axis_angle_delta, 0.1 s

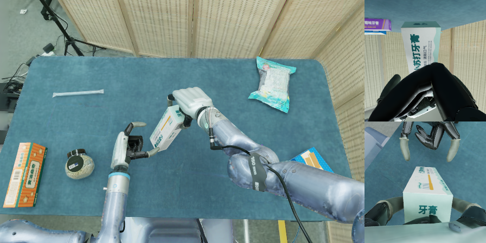R 465 -14 259, -24 39 -89, 85 53 0, 55, tips -7 92 118, -24 142 137, -25 77 86, -40 78 73, -56 70 69. L 421 71 199, 51 -84 -17, 85 52 0, 82, tips 10 75 130, 26 145 142, 32 71 98, 44 75 81, 57 70 67. Camera 233 -34 850, 35 0 -94, 2 -100 0

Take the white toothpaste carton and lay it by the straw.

right position: -0.1 1.2 0.2; rotation: 0.64 0.66 -0.39 0.8; gripper: 1.0; thumb: 0.0 0.0 0.0
left position: 0.0 0.0 0.0; rotation: 0.66 0.75 0.08 0.1; gripper: 8.8; thumb: 0.0 0.0 0.0; index: 0.0 0.0 0.0
